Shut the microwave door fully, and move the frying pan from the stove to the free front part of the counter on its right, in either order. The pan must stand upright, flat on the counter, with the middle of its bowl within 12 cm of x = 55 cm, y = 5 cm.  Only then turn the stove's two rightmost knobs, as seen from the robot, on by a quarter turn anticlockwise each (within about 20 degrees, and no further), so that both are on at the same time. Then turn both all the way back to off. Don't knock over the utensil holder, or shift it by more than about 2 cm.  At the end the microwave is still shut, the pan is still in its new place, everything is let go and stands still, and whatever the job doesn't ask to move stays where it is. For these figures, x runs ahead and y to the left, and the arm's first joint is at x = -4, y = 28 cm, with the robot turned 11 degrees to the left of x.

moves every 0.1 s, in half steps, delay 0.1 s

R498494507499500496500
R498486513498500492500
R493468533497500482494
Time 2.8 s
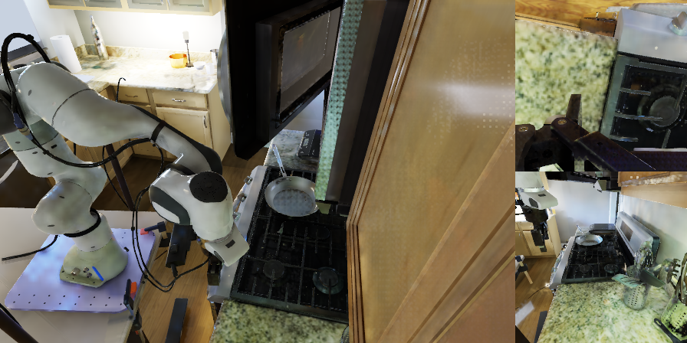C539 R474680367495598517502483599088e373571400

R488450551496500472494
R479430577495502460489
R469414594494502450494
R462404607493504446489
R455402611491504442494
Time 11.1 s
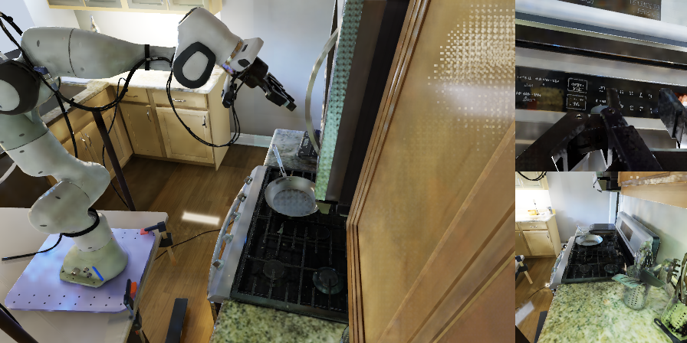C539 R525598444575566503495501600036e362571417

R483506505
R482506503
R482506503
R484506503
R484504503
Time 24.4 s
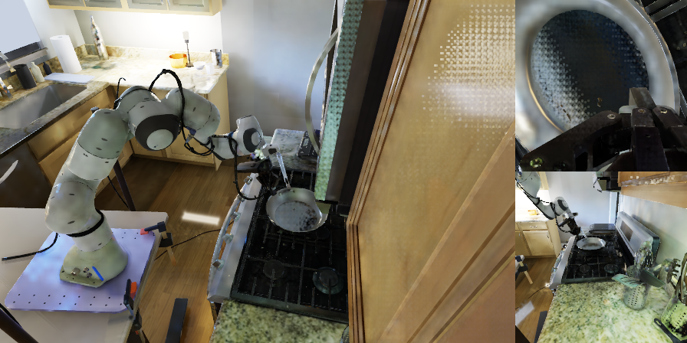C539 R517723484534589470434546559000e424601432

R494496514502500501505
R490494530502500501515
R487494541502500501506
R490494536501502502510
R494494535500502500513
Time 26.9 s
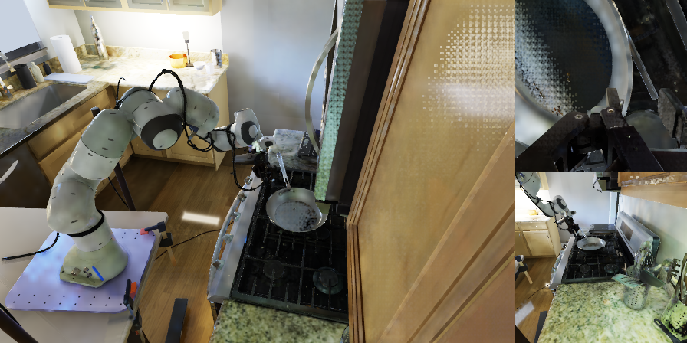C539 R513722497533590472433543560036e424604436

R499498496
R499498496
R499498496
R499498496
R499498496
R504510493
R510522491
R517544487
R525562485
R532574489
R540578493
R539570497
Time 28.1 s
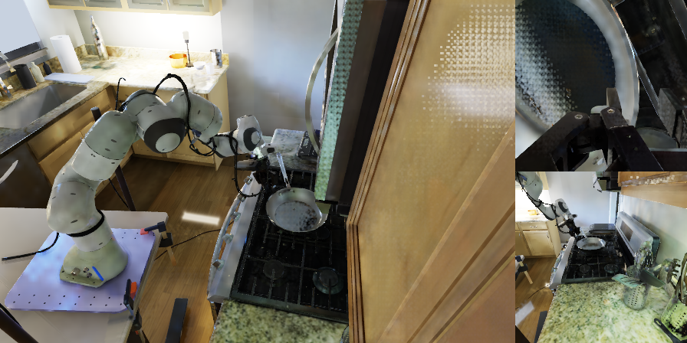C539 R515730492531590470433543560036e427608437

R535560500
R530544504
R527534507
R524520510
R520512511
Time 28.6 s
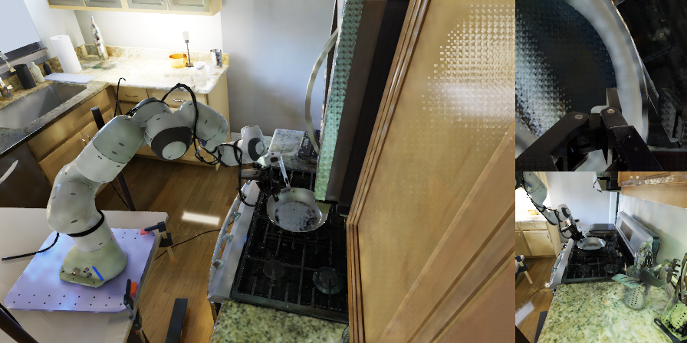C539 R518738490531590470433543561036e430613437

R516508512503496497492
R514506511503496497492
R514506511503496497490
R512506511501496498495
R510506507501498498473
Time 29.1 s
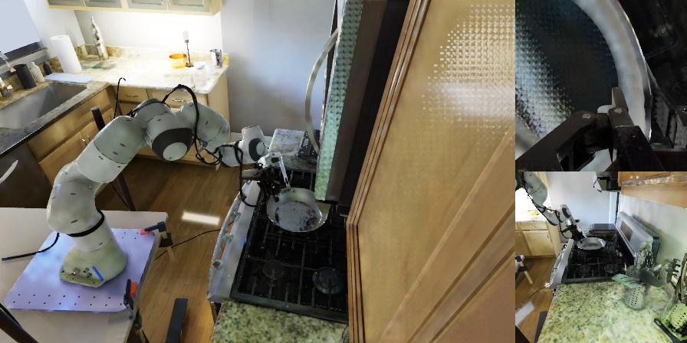C539 R519738491531590471433543561024e430614438

R506504507501498498477
R504502505501498498478
R501500502500500500488
R502492499500500500493
R502486499500500500492
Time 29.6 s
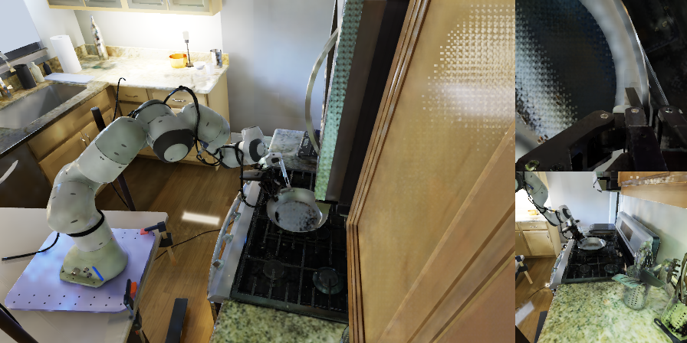C539 R520739492532590471433543560008e431615437

R501470496500500500492
R500452492
R499430482
R497408474
R494406471
R489406470
R486418475
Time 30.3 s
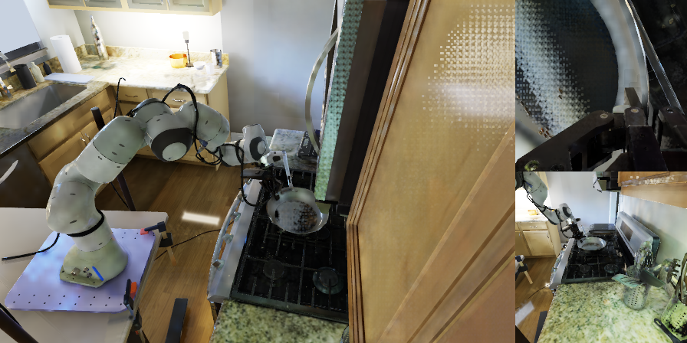C539 R521735491532591472433542561009e430613436

R484428480
R483438484
R485442486
R487442485
R489442484
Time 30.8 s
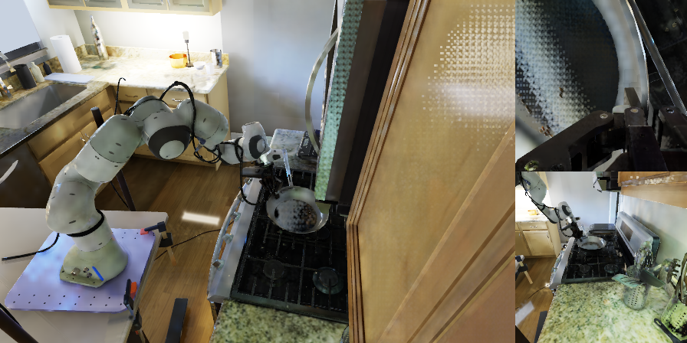C539 R520733490532591473433542561009e429610435

R492442486
R497446488
R502456493
R504472499
R504490501
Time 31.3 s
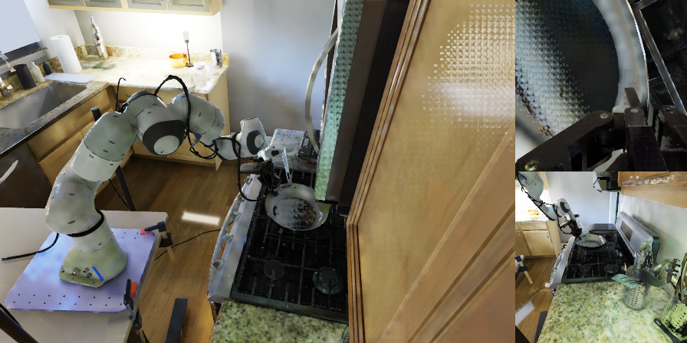C539 R519725488532590471433543560009e427606433

R503504503
R503510503
R506510505
R507508504
R508508506
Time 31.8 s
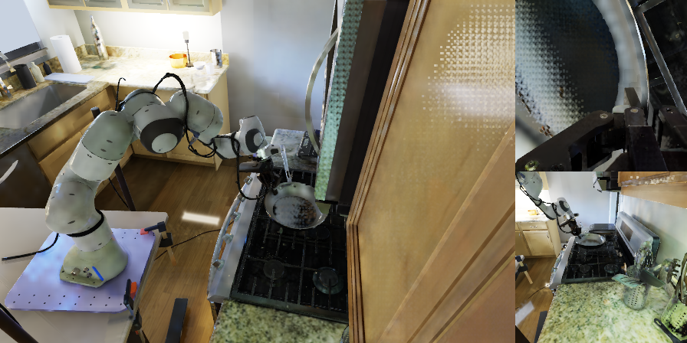C539 R518725487532590471433543560009e426604433

R508508506
R508506506
R509504508
R510500507
R508500506
R506500505
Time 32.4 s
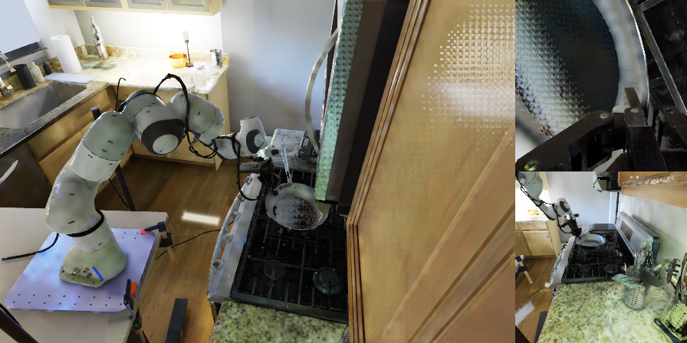C539 R519726488532590471433543560009e427605433

R501500504
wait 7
R499500496
R498500492
R494500481
R494500471499502498492
R487500450499504498492
R484498430
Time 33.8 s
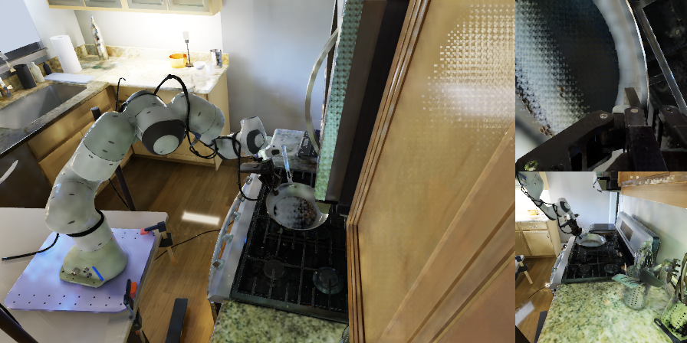C539 R519726488532590472433543560009e427605433

R478494409499508498492
R471488394497508497492
R466484383497510497492
R461482380497510497492
R462480397499508496492
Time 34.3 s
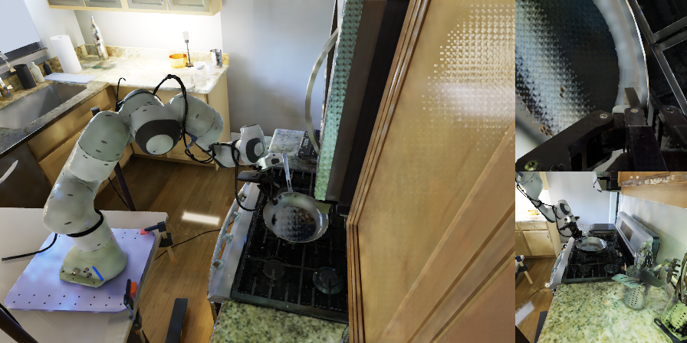C539 R517729472529591470435542563009e425601427

R460480397499508496492
R460480397499508496492
R460480405499508496492
R460480399499508496492
R460480397499508496492
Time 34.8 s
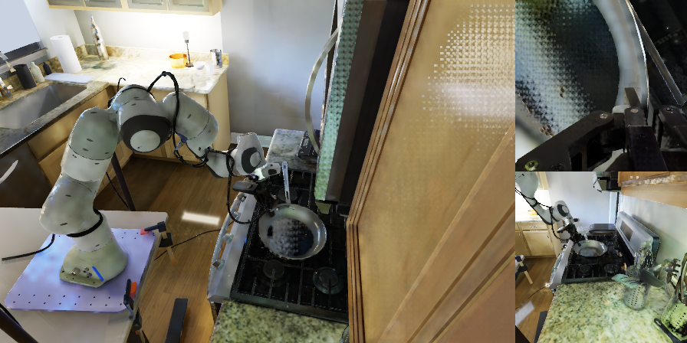C539 R514729458528591469438542566009e422596422

R461480401499508496492
R460480399499508496492
R460480397499508496492
R460478399499508496492
R460478397499510496492
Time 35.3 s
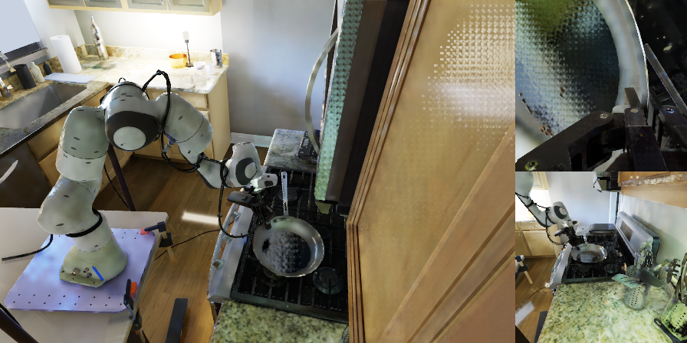C539 R509729441527591468440542568009e419591417

R459478395499510496492
R462478405499508496492
R462478405501508496492
R461478403501508496492
R462478405501508496492
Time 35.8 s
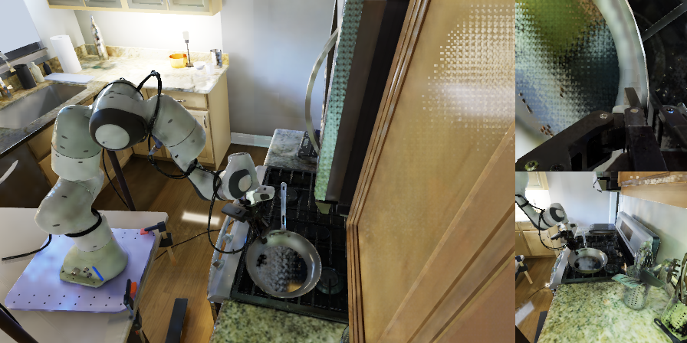C539 R505730424525591466443542571009e415588412

R461480401499510496492
R461480401499510496492
R464478411499510496492
R464478411501508496492
R463478409501508496492
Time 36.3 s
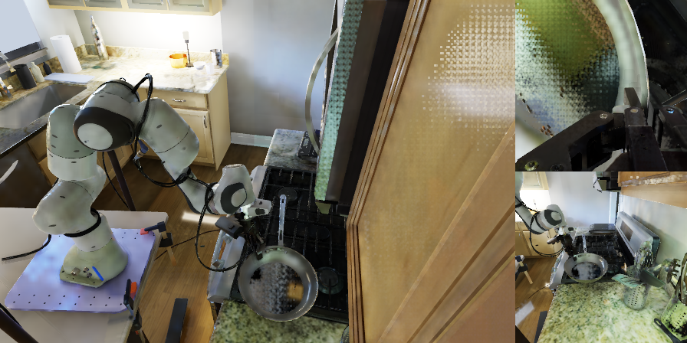C539 R501730407523591465447542574009e412585407

R464478413501508496492
R463478409499508496492
R462478407499508496492
R464478411499508496492
R465480408501510496492
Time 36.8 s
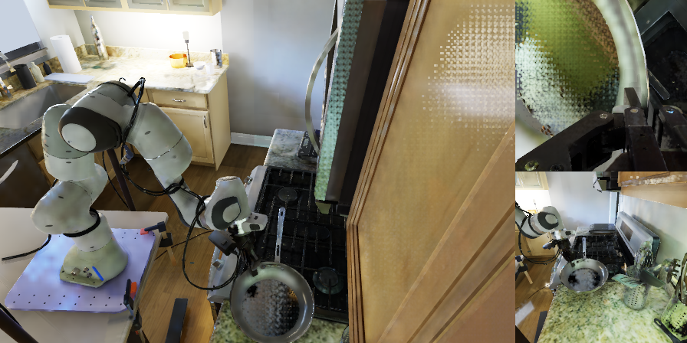C539 R497730391522590464451543576009e410584403

R464480406501510496492
R467482416501508498492
R467488414501506498492
R469494413499504498492
R473494429
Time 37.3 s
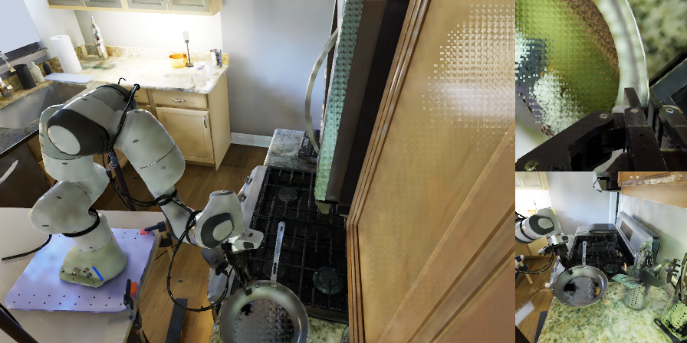C539 R492731373521590462455543578009e409584397

R476508430499504498492
R477524429
R482524447
R487536450
R497538455
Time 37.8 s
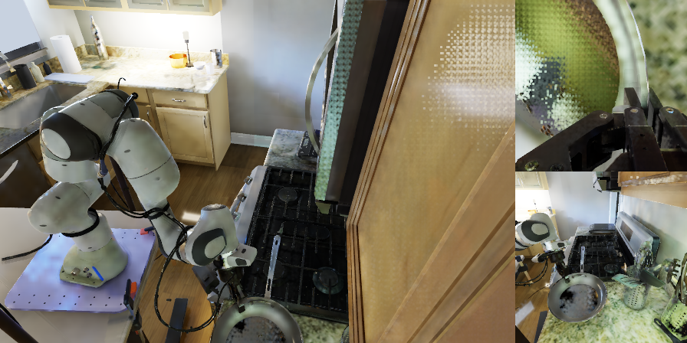C539 R486734361520590462456543578009e411585394

R504534463
R508534469
R509532474
R510528478
R509522481
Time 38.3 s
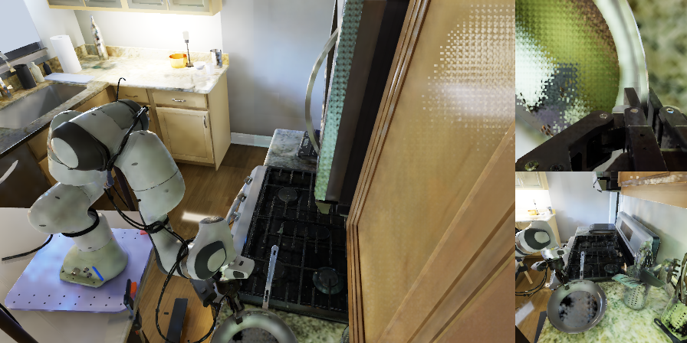C539 R486741357520590462455543578009e415589391

R508518483
R506514486
R505516488
R502516491
R500518492
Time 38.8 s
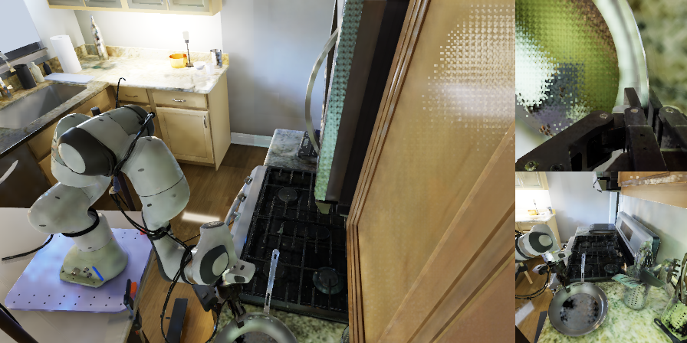C539 R487744356521590461456544578009e418592390

R498518492
R498514492
R498512494
R496510495
R496508493
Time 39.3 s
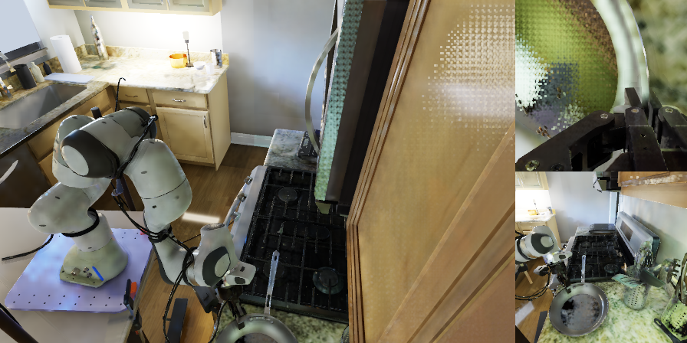C539 R487745356521590461456544578008e419593390

R496508493
R496506493
R494506495
R495506497
R496504499
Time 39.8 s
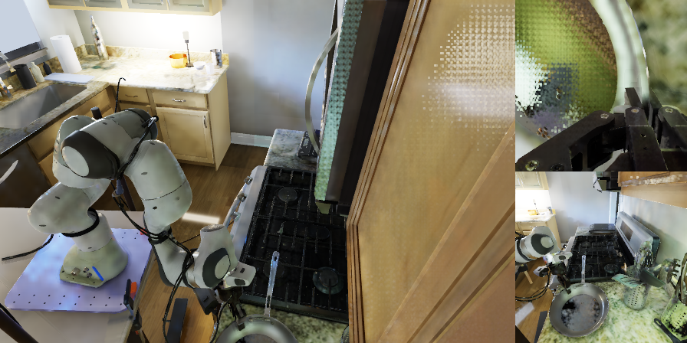C539 R487746355521590462457544579008e419593390

R496504499
R496504501
R496504501
R496504501
R497504503
R497504503
R497504503
R497502503
R497502503
R497502503
R497502503502500499526
R497502505502500499526
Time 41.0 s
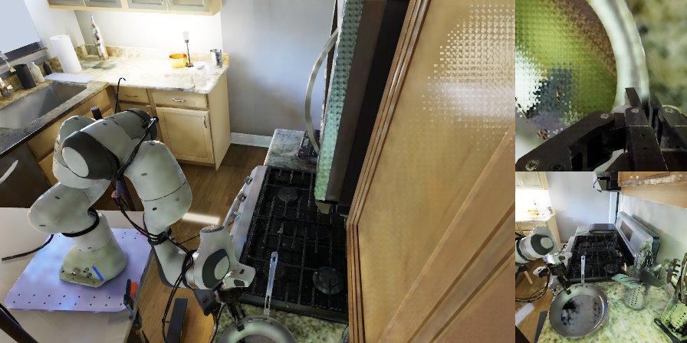C539 R487746354521590462457544579008e420593389

R496490507500498500525
R495480510499494502515
R488454522495488504505
R480428533493482504500
R471418544489476505500
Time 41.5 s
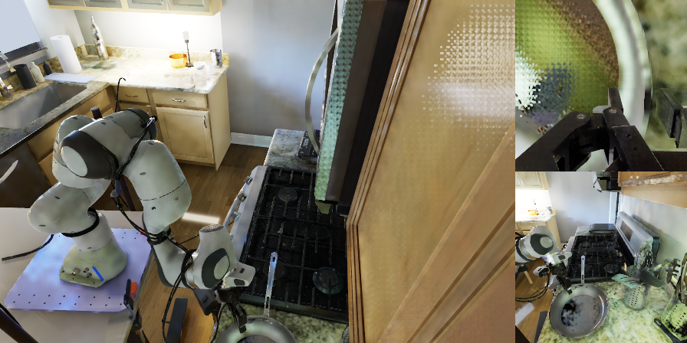C539 R487743355522590462454544577034e417591390

R465416550485470506500
R459434553482462509500
R455450553476456511500
R454464551474452512500
R458472548472450512500
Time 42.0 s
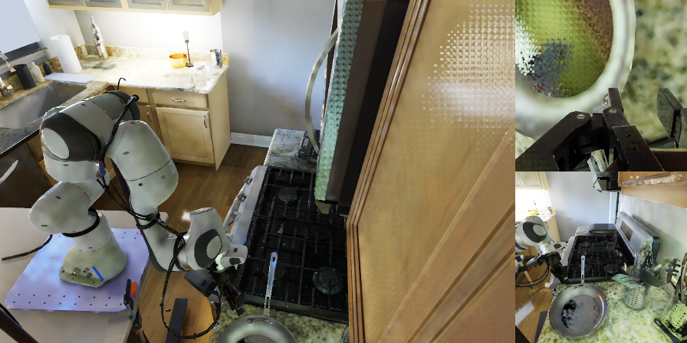C539 R484734364527588462439547564034e409584394

R461474547472450510500
R463472544472448510500
R465472545471448508500
R467470545471448508500
R469470544471448506500
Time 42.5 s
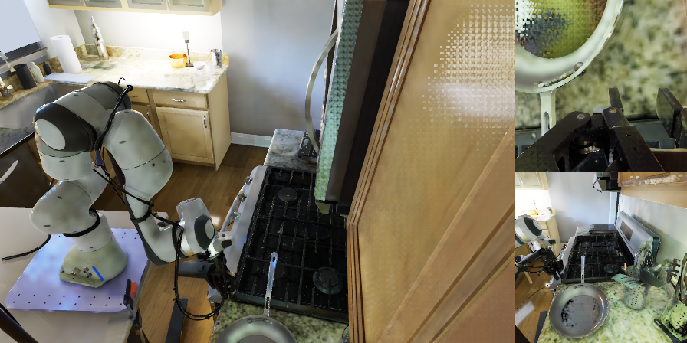C539 R478733372534585461420548535034e405581398

R469468544471448506500
R469468544471448506500
R469470544471448506500
R470474546471448506500
R470478546470446505500
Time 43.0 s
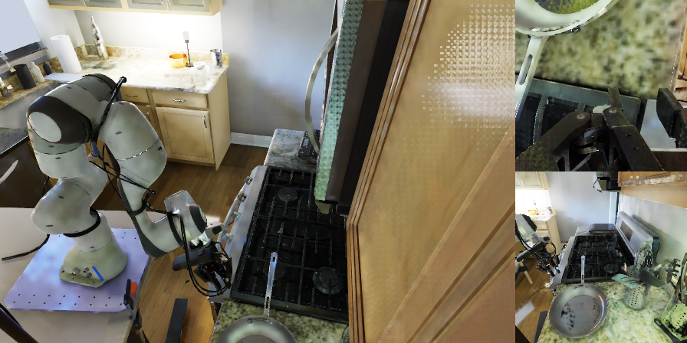C539 R472731382542582462411545498034e399578402

R470484548472446504500
R471488550472446504500
R473490550472448504506
R475490549472448504506
R475490551474446503507
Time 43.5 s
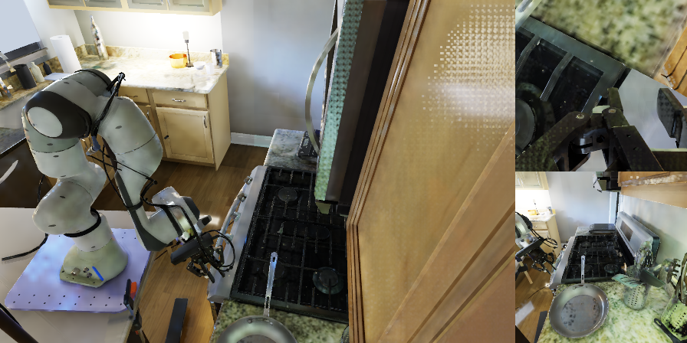C539 R467732390549580466414538467037e397576405

R475490551474446503500
R475490551474446503500
R475490551473446501500
R474490553473446501505
R474492553473444501505
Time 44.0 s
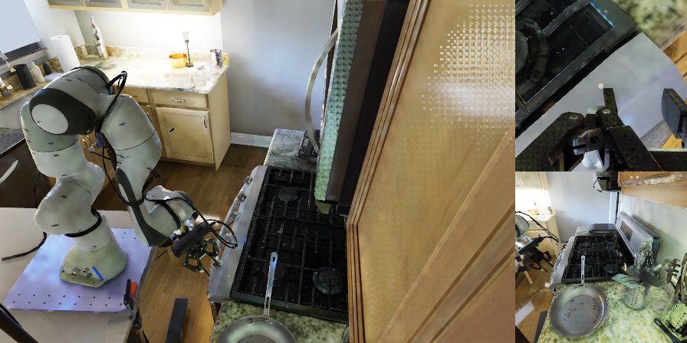C539 R461734399554580473428527436042e395576407

R474492555473444501506
R476492555473444501500
R478492552475446501500
R480490547477450500500
R486488537481462499500
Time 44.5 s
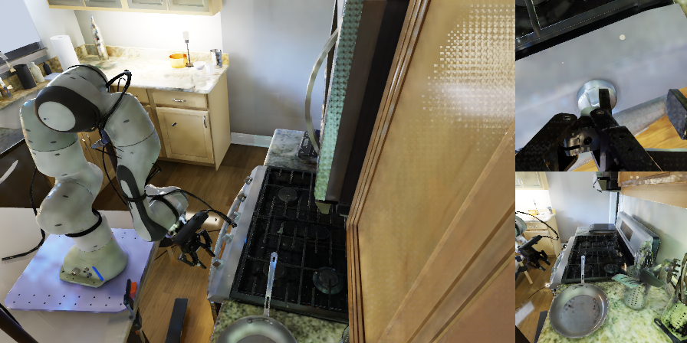C539 R455736409557580482454513412048e395576410

R489486532482468497500
R491486528486470496500
R493486525486472496500
R493486525488474495500
R494486523488478495500
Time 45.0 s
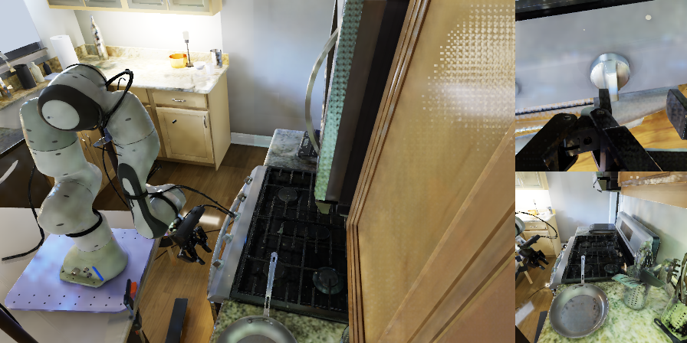C539 R453737414558580486469506405048e394576412

R494486523490478495505
R494486523490478495505
R497486518492482494500
R500484515494488493500
R503484510494492493500
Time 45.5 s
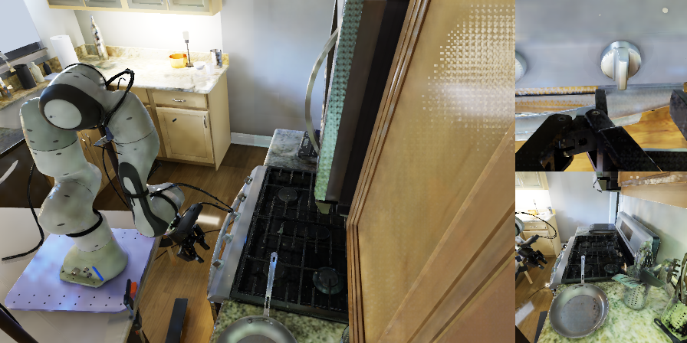C539 R451737416558581488477502403054e394576412

R505484509496492493500
R504484507496494493500
R504484507496494493500
R502484508496496493500
R501488504
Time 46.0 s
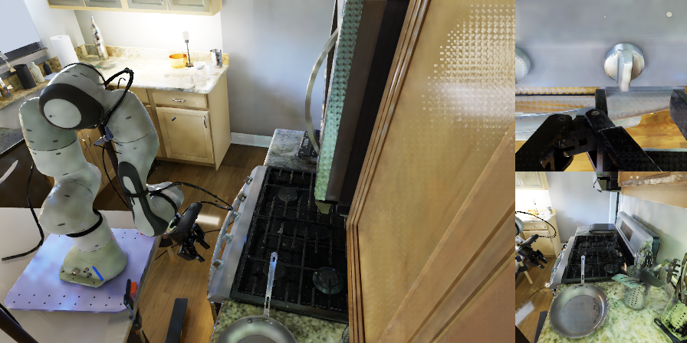C539 R452736417560580489480501402054e393575412

R500492500
hold
hold
hold
R500504500
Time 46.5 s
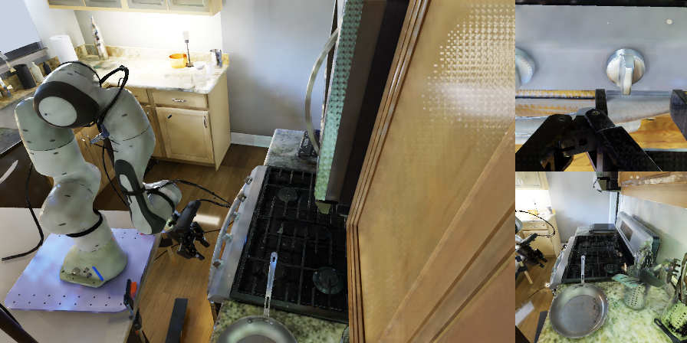C539 R452735417561578488480501402054e391575413

R500504500
R500504500
R500504500
R500504500
R500504500
R500504500
R506510500499500496500
R511518501500500492500
R521534500496500480507
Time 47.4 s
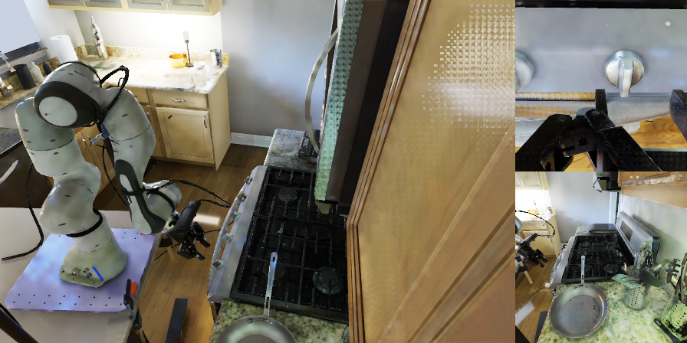C539 R453735417562577487480500402054e392575413

R527546500496500472507
R518546505500500477505
R513550509501500481500
R517548510503500482500
R521542508504500484500
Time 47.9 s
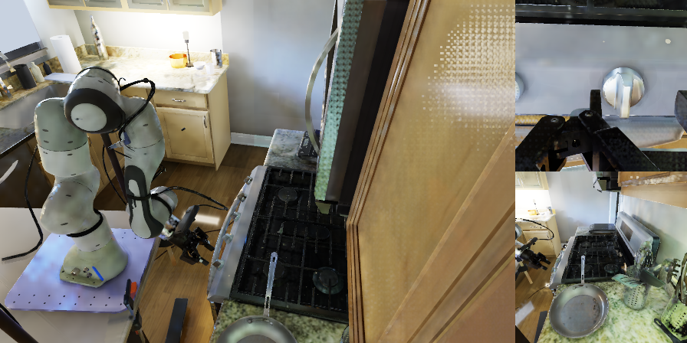C539 R457739415574566484480498402060e403580416

R515536510505500490500
R516534512506500492500
R517532514507500494500
R517530514507500494500
R517530514507500494500
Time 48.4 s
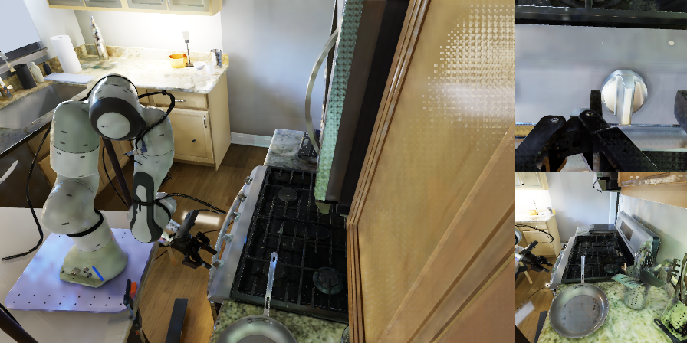C539 R459744414579559483480497402060e412587419

R512526513507500496500
R512526513507500496500e528530525
R512526511507500496500e527530528
R511522509507500496493
R508518506506500498493
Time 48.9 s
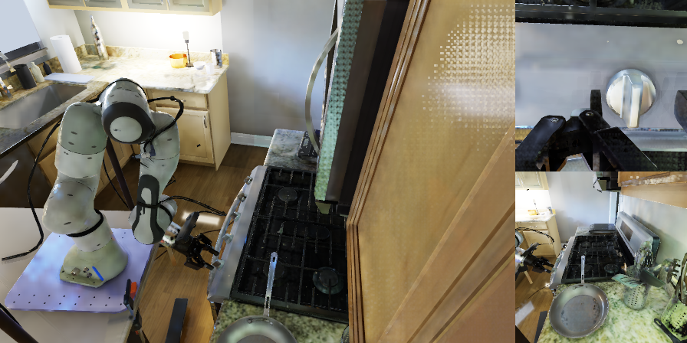C539 R461746415580557483481498402060e416590421

R507516502504502501483
R506512500504502501489
R506510500504502501479
R504510501504500501488
R503510503499498502460e502508520
